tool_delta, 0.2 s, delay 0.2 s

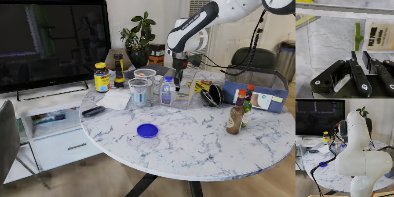R 164 409 912, 0 100 0, -31 0 -95, 21. Camera 460, 0 46 89, 100 -1 0

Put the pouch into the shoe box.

R499496526500500500501
